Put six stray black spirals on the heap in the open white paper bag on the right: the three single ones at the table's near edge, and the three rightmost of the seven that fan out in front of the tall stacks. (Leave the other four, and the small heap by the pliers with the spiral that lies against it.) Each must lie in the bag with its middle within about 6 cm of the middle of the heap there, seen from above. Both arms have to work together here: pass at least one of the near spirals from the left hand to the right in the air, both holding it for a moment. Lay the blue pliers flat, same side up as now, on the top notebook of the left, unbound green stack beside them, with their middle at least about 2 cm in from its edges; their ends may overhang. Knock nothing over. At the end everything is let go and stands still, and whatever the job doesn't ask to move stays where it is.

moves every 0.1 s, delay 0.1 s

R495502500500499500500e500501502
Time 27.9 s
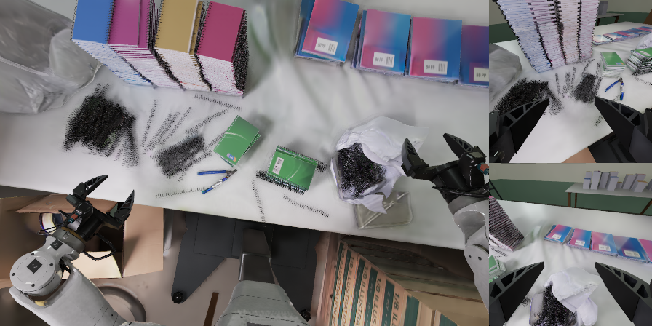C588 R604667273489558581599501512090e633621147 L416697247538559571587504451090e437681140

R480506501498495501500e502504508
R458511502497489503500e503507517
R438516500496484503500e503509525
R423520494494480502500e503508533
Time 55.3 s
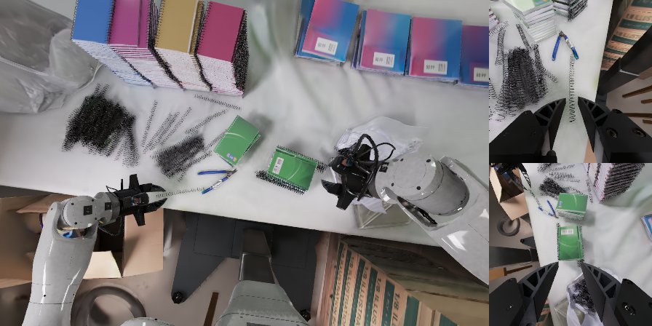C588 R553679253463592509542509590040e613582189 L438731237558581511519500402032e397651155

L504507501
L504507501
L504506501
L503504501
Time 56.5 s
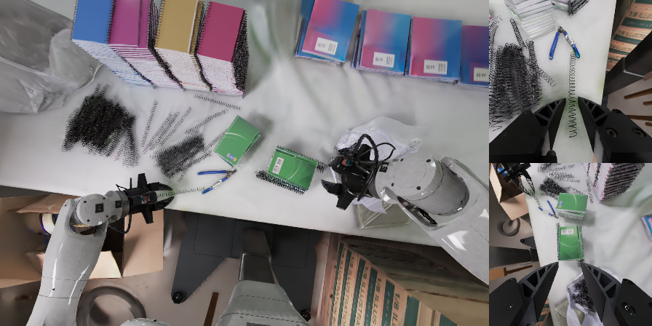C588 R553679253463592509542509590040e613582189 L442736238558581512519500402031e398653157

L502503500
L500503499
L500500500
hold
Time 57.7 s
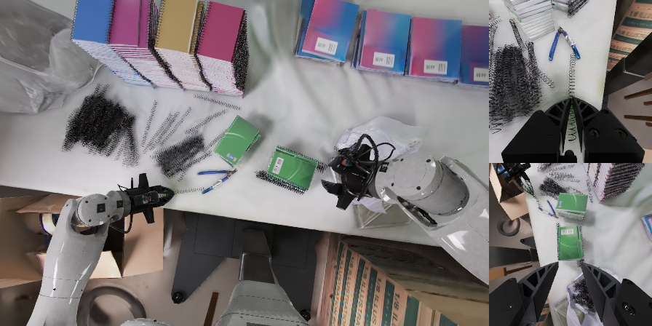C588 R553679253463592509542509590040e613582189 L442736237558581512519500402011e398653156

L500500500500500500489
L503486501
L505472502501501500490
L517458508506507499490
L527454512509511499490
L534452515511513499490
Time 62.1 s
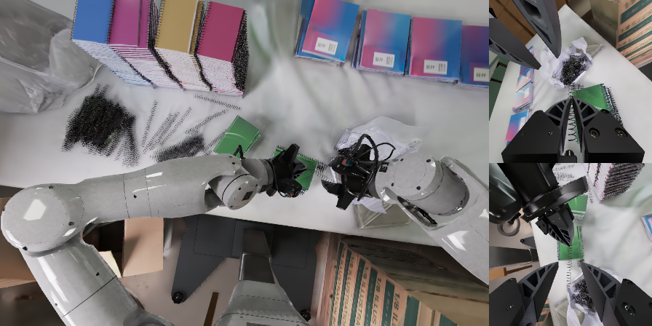C588 R553679253463592509542509590040e613583189 L542694257571570511463550422011e421621234

Le512676437
Le512676437
Le512676437
R496512502500501501500
R492522503
R492520500499502501500
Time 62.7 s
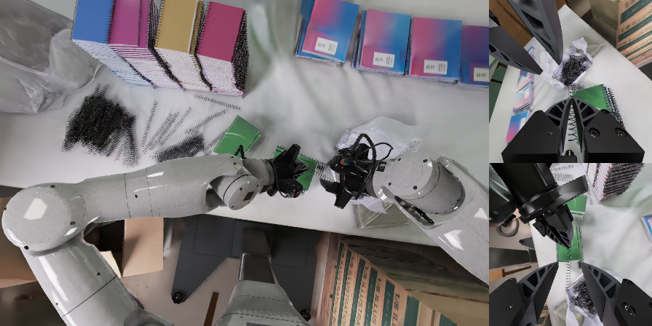C588 R551684253462592509543509590040e613584191 L542694257571570511463550422011e421621234

R493515501
R494514502
R494513501
R496510502501501500500
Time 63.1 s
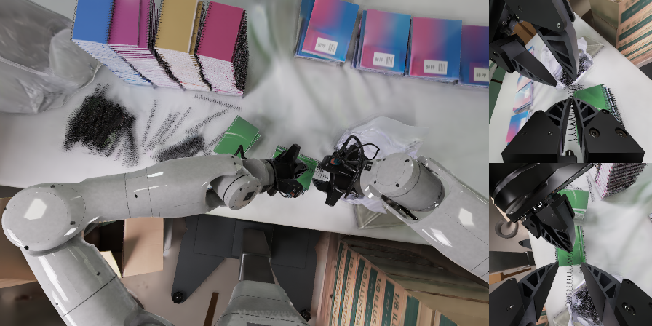C588 R549690254462592509544509589040e612586195 L542694257571570511463550422011e421621234

R497506501
R497505499
R497505500
R497507501
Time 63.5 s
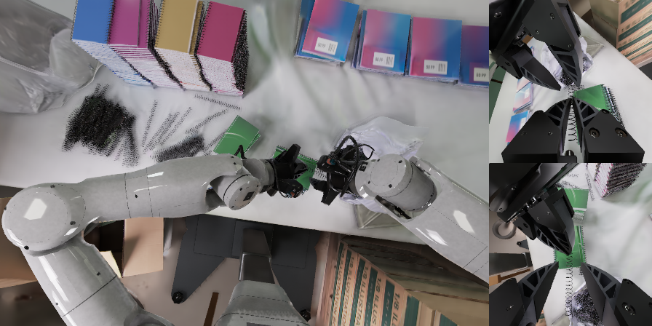C588 R548692254462592510545508589040e612587197 L542694257571570511463550422011e421621234

R496507501
R497506502
R498503501
R499501501500500501460
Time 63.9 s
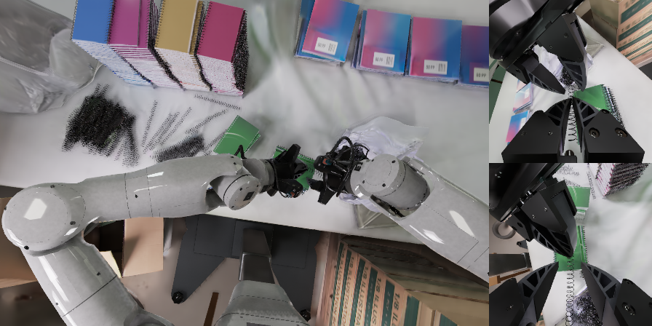C588 R547694254462592510545508589033e611588199 L542694257571570511463550422011e421621234

R500500501500500501460
R500500501500501500475
R500500501500501500490
R501500501500500500490
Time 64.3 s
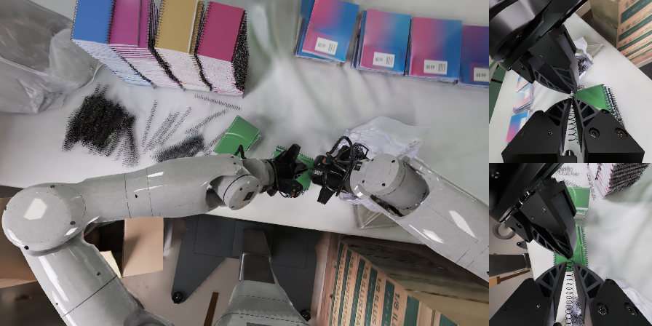C588 R547694254462592510545508589012e611588199 L542694257571570511463550422011e421621234

R501500500500500500490
hold
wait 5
L499500500500500500521
L499500500500500500521
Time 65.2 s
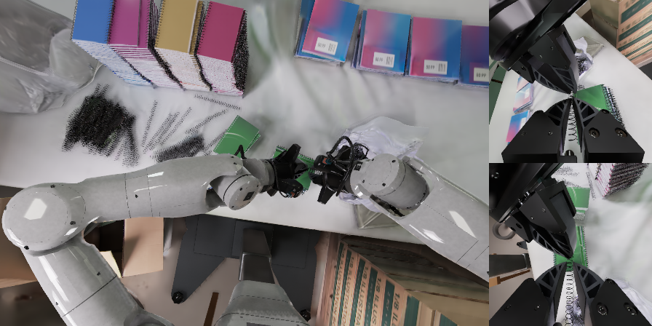C588 R547695254462592510545508589012e611588199 L542694257571570512463550422021e421621234

L500500500500500500515
hold
hold
hold
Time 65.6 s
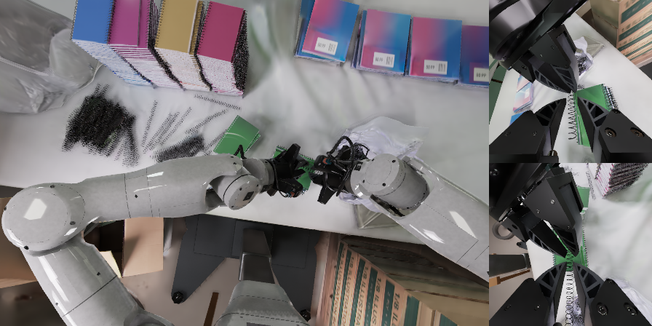C588 R547695254462592510545508589012e611588199 L542694257571570511463550422030e420620233

hold
L493493499
L486486498
L476476500499498501500e481473485
L470469500497497501500e477467479
L466465504495495502500
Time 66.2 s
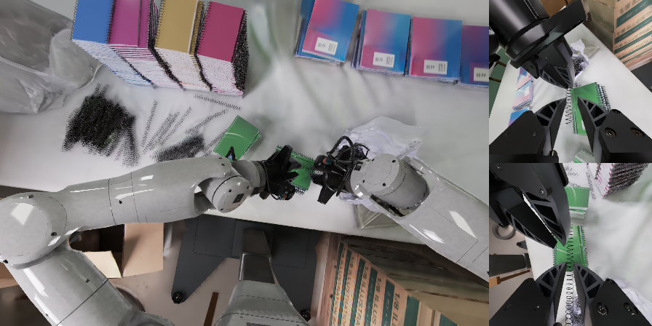C588 R547695254462592510545508589012e611588199 L533687255570571510464547419030e415615229

L465466506493492502500
L472472507494492502500
L480477506495494501500e488485484
L490487503498497500500e495488491
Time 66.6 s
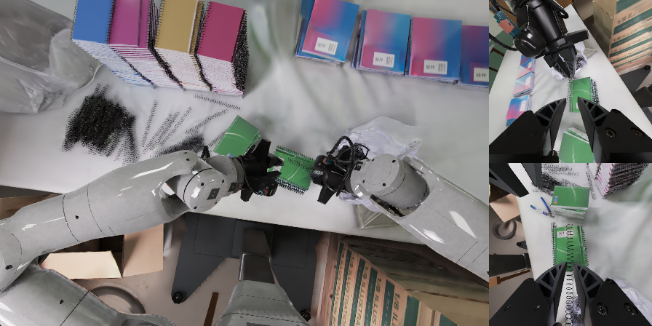C588 R547695254462592510545508589012e611588199 L522676256566574508470536412030e407609221

L496494503
hold
hold
hold
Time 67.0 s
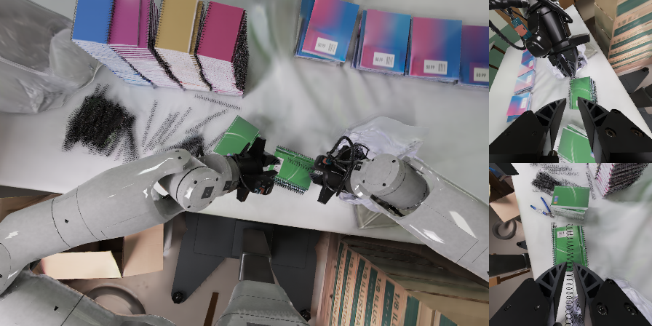C588 R548695255463592512545507589012e612588198 L521675257566574509471537412030e406607219

hold
R511502501504501496490
R522505503508503491490
R530507502510504488490
R533508501512504488490
R534509500512505488490
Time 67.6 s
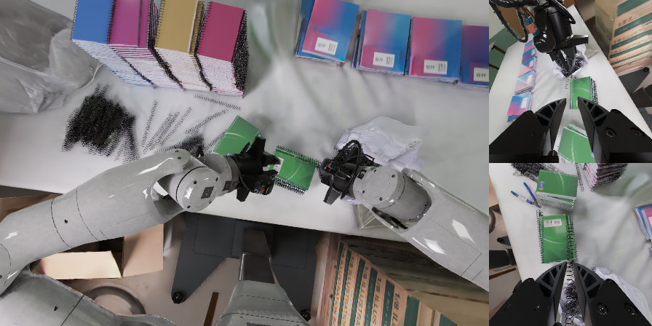C588 R560697257480594529550484585012e614588194 L521675257566574509471537412030e406607219

R534509499511505488490
R532511500511504487490
R531513500511504487490
R528519498507503492490
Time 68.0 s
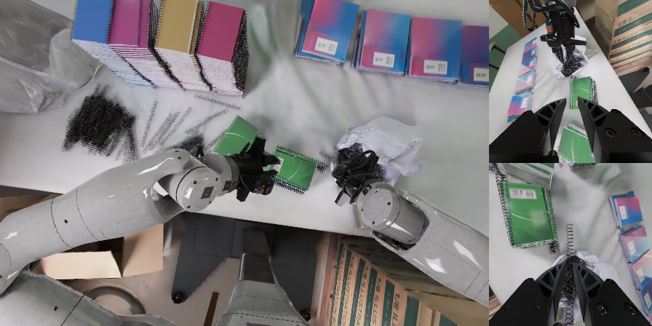C588 R573701258499589546550461578012e617589192 L521675257566574509471537412030e406607219

R525523497503502496490
R524526500
R523528501
R521528500
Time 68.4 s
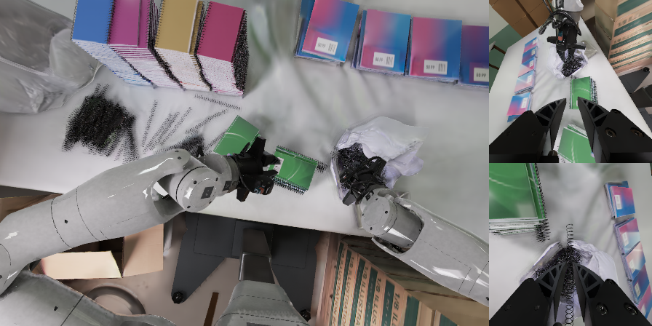C588 R582711259502588548549458576012e618594193 L521675257566574509471537412030e406607219

R519528499
R514521499
R511515498
R508512499
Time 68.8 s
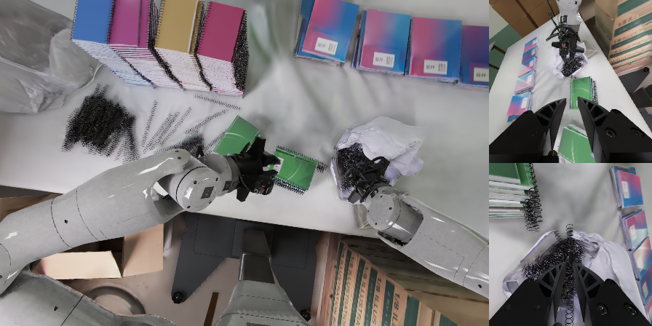C588 R587717259502588548550458576012e619597195 L521675257566574509471537412030e406607219

R508513499
R505508499500500500518
R503504499500500500518
R501502499500500500514
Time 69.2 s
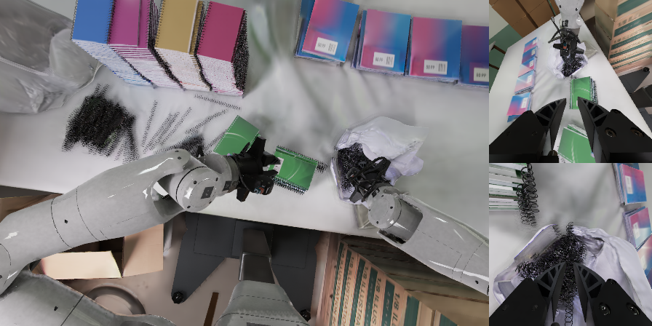C588 R589720259502588548549458576027e619599196 L521675257566574509471537412030e406607219

R501502499
R501502499
hold
hold
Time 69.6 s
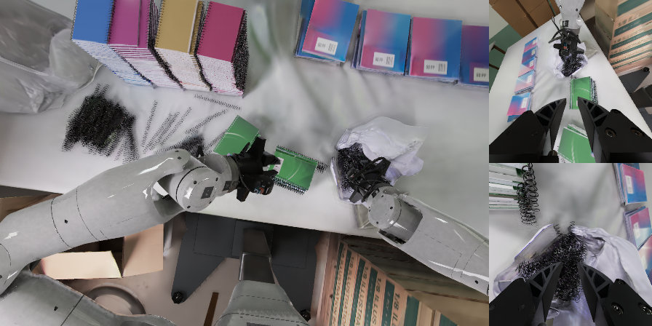C588 R589720259502588548549458576028e619598195 L521675257566574509471537412030e406607219

R498487496
R495474492
R500459489498499502506
R509451487496499504506
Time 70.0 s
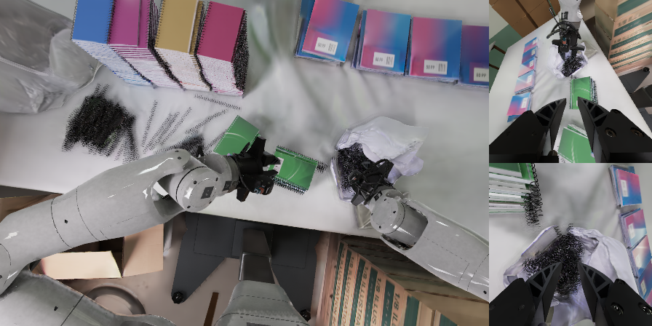C588 R588712255501589546549460577031e620593188 L521675257566574509471537412030e406607219

R526450493495499506516
R537456495493498508514
R547459500493499507520
R549460500493498507513
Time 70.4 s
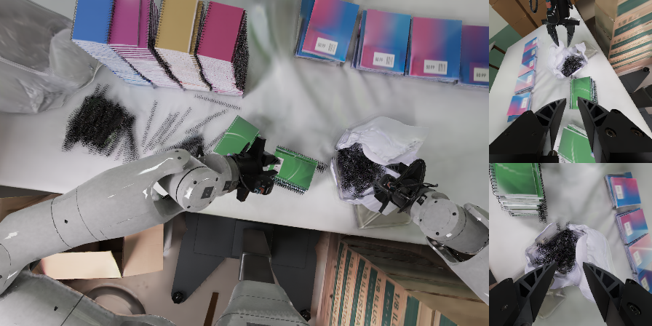C588 R600694252488593536550475583052e620583172 L521675257566574509471537412030e406607219

R549460500493498507519
R549460499492499506513
R548460500492499506519
R548460500493498507513
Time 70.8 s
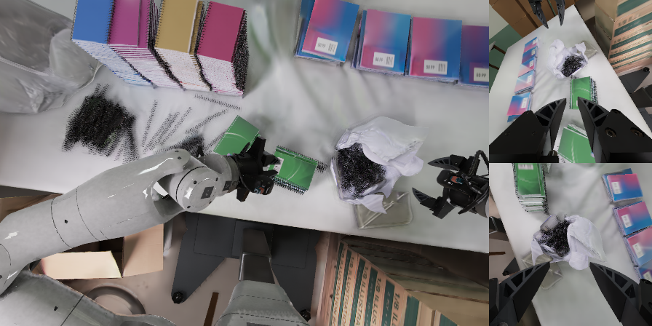C588 R620676250475595521548493588079e619580169 L521675257566574509471537412030e406607219

R539468501494499506514
R531475502496500505508
R515487501498499503500
R506495502
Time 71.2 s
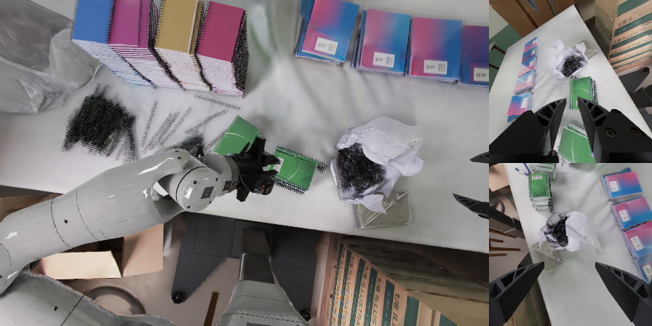C588 R631668250470594516547500588090e619581172 L521675257566574509471537412030e406607219

hold
hold
hold
L498500502e500499500
L494501505499499501500e499498499
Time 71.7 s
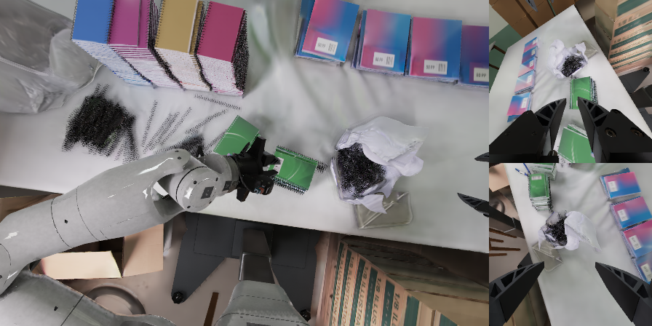C588 R630668250470594516547500588090e619581173 L521675257566574509471537412030e406606219

L488502510499496503500e498496496
L481503515500494504500e496495494
L474503519500493504500e494493490
L467503524499491505500e493492488
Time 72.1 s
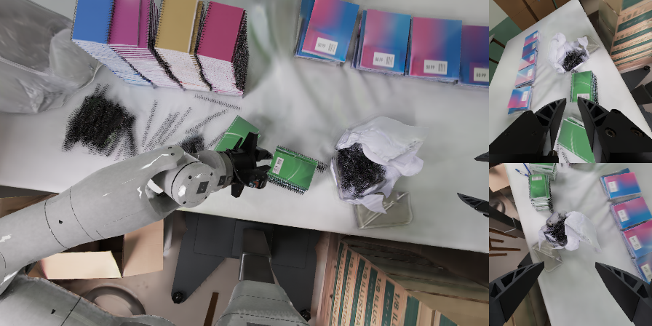C588 R630668251469594516547500588090e619581173 L512677263561578514477534409030e405604216

L461502527499489505500e492492486
L455501528499487505500e490492483
L450500527499486505500e489493481
L446499527498485504500e489494479
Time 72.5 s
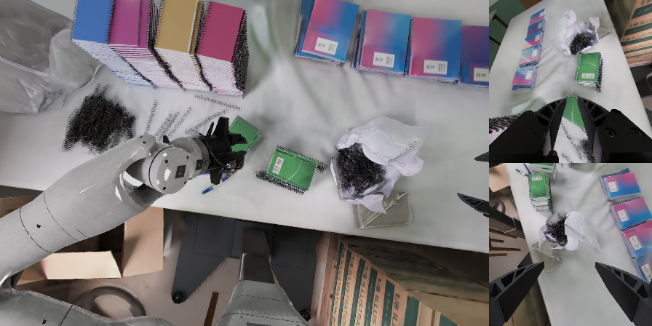C588 R630668251469594516547500588090e619581173 L494678273552583522491531405030e401602209

L443498526497484504500e489496478
L440497523497482503500e489498477
L440496519497482501500e488500475
L440497515495482499500e488504475
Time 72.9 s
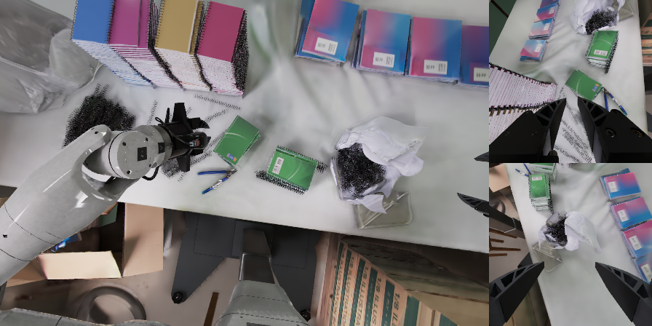C588 R630668251469594516547500588090e619581173 L469679281543586528513525404030e396602200

L442498512495481498500e489507476
L446501507494482496500e489510477
L452503502493483494500e490514478
L457505500493483493500e491517481
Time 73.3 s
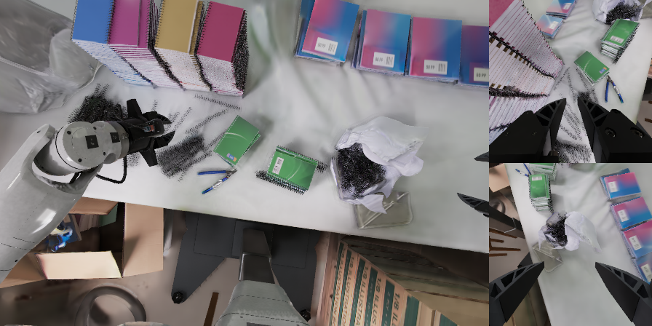C588 R630668251469594516547500588090e619581173 L450681282540587529535515408030e393605192

L465508497492485492500e492519483
L473510496492486490500e493521487
L481513495491488489500e495523490
L489514494491490489500e496524495
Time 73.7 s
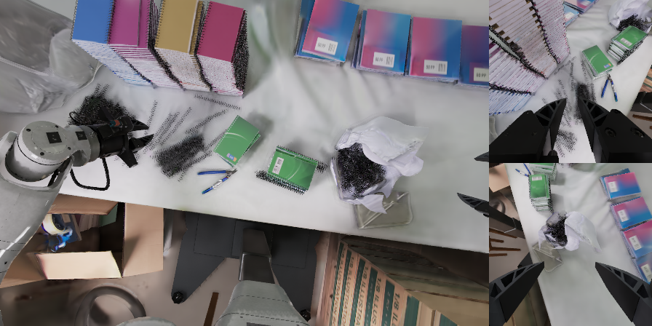C588 R630668251469594516547500588090e619581173 L439686279545585526554497416030e390613187

L496514495491492489500e498523498
L504513495491494489500e499523503
L509512497491495489500e501521506
L515512497490497489500e502520510
